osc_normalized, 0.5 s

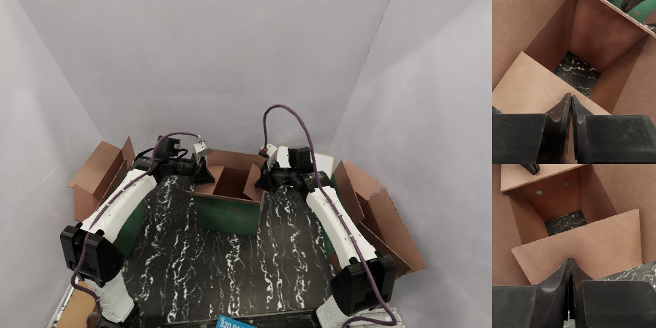R 393 -96 298, 42 80 -44, 86 -50 -8, 0. L 416 71 290, 29 -85 -44, -92 -38 13, 0. Camera -78 -56 867, 71 0 -71, 2 -100 1

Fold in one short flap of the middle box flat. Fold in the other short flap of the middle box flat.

[-0.001, 0.004, 0.002, 0.000, -0.001, -0.008, 1.00, -0.002, 0.002, 0.001, 0.002, 0.002, -0.001, 1.00]
